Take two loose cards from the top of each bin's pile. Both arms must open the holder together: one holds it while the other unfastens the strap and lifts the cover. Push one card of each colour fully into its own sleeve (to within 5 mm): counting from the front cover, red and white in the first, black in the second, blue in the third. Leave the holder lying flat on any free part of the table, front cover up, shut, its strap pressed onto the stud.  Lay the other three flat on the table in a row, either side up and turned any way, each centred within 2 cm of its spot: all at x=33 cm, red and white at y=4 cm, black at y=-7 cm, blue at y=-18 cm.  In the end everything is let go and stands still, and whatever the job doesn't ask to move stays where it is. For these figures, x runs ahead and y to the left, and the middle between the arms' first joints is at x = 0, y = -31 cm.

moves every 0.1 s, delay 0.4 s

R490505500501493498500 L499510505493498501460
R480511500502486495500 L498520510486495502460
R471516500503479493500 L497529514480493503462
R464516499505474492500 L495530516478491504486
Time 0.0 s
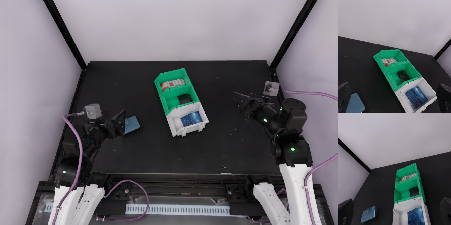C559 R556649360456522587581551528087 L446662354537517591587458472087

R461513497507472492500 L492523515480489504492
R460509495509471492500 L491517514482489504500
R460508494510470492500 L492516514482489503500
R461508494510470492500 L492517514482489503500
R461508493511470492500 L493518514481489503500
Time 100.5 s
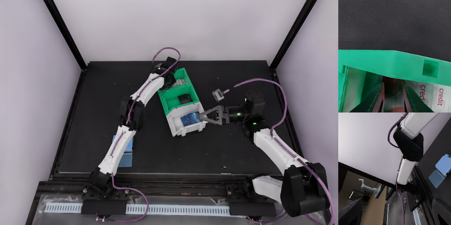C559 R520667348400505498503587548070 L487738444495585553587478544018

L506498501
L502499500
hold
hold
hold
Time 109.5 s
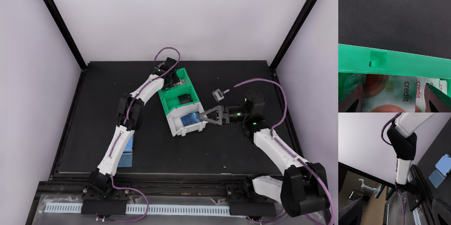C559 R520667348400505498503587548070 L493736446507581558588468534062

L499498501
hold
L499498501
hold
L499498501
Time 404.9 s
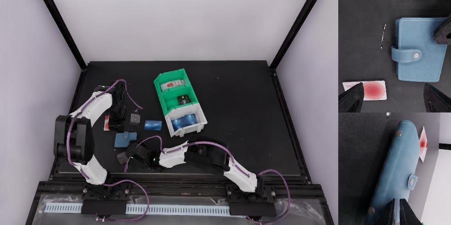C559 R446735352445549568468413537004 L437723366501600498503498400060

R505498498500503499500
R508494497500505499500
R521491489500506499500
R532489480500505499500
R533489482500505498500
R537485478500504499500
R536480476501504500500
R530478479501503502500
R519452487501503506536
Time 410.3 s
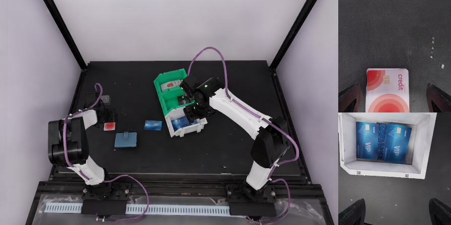C559 R523700366500598519593493536063 L417735389504586551600493506066

R500487501503504503500 L494504502503497503500
R498487501504502502500 L494502501503497503500
R498488501504502502500 L494502501503497503500
R498488501504502502500 L494502500503497503500
R498488502505502502500 L494502499502497503500
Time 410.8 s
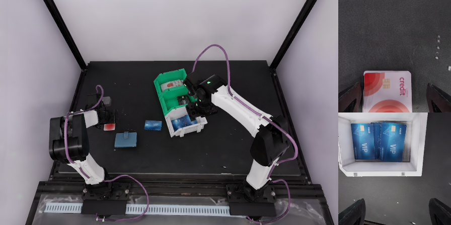C559 R525700367499599515596496529063 L417738390504586551600493506066

R498488502505501502500 L495502499502497502500
R499490501504500501500 L496499501502498502500
R499490501504500502500 L498498502
R500490501504500502500 L499498502
R500492501503500501500
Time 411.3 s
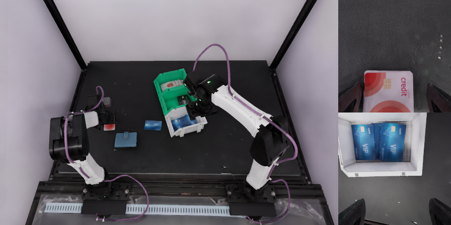C559 R525699367499599515596497527063 L417739389502586552600493506066

R500495501
hold
R500502501
R500503501
R500503501
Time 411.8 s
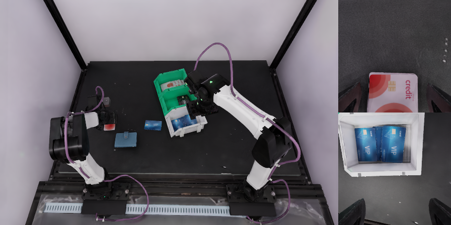C559 R525696367497598518596498526063 L415739390500585553600495508066

R500502501
R499503501
R499502500
R499502500
R499502500
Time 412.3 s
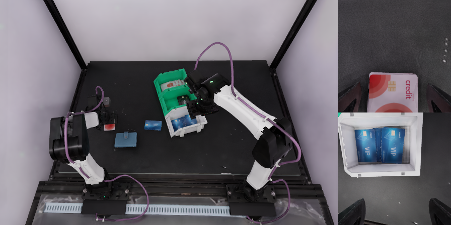C559 R525696367497598519597498526063 L415739390500585553600495508066

R499502500
R499502500
R499502500
R499502500
R500502500 L500502500
R500502500 L500505500
R500502500 L500506500500501500500
R500502500 L500507500
L500509500
L499510500
L499510500
L500509500
L499508501
L499507501
L499507501
L500507500
L500506500
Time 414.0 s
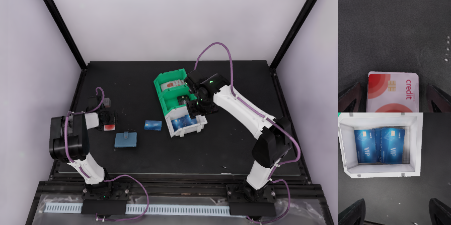C559 R525696367498598519597497526063 L415740390500585553600495508066

L500503500
L500503499
L500503499
L500503498
L500503497
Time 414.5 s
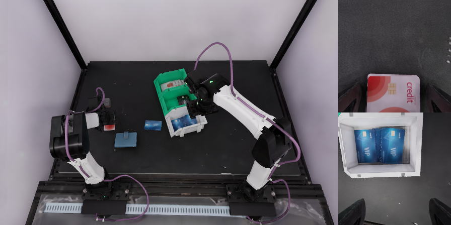C559 R525696367498598519597497526063 L415741390500584554600495508066

L500503497
L500503497
L500503497
L500503497498500500495
L501503497498500502495
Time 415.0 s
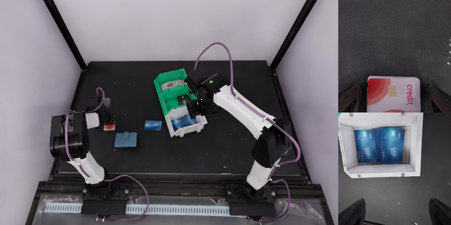C559 R525696367498598519597497526063 L415741391500584554600496508066

L501503497498500503500
L502503497498501504500
L502503497498501504500
L502503497498500503500
L501503497498500503500
L501502497
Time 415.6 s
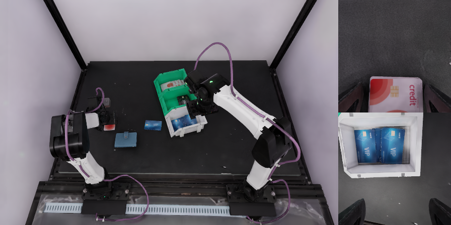C559 R525696367498598519597497526063 L415741391499584555600496508062

L501502497
L501502497
L501502497
L501501498
L501501498
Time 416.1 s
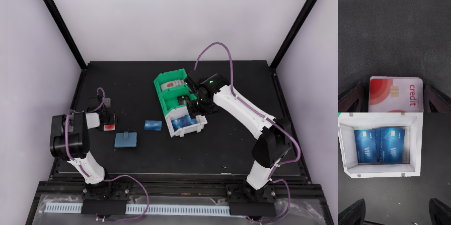C559 R525696367498598519597497526063 L415741391497584554600499507062

L501501498
L501501498
L501501498
L501501498
L501501498
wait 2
L501500499500500499495
L501500499500500499495
L501500499500500500495
L500500499500500500495
L500500500500500500495
L500500500500500499495
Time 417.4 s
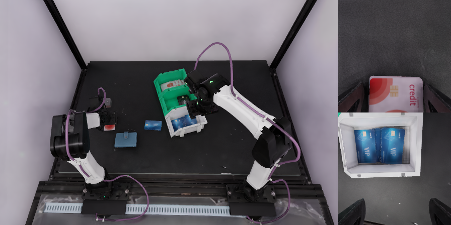C559 R525696367498598519597497526063 L415741391496584554600500507059

L499500500500500500495
hold
L499500499500499500508
L499500500
hold
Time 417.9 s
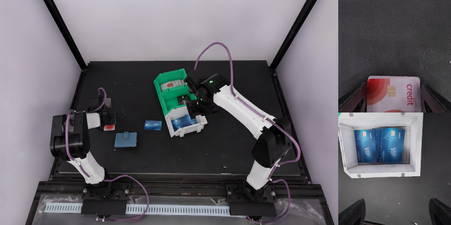C559 R525696367498598519597497526063 L415741391497584554600500507053

L499499499
L499497499
L501497497
L502496495
L504496492
L504496491
L504496492
L504497494
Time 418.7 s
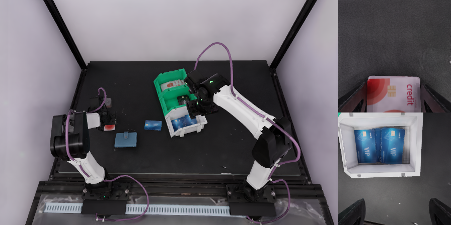C559 R525696367498598519597497526063 L415741391497584554600500507053

L504497495
L503499497
L503500498
hold
hold
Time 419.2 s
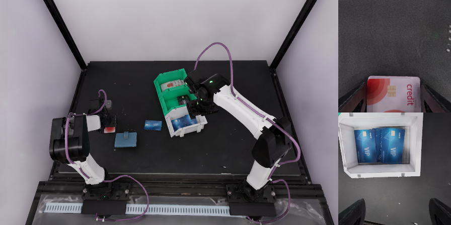C559 R525696367498598519597497526063 L416741387497585553600500507053

hold
hold
hold
hold
hold
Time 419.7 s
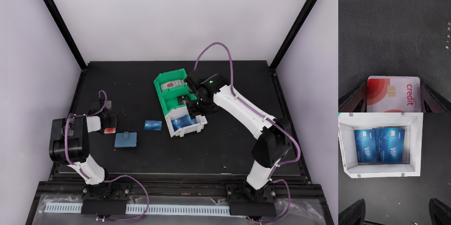C559 R525696367498598519597497526063 L416741387496584553600500507053

L502500499
L501499500500500499514
L501499499500500499507
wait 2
L500497501
L500497501
L500497501
L501497501
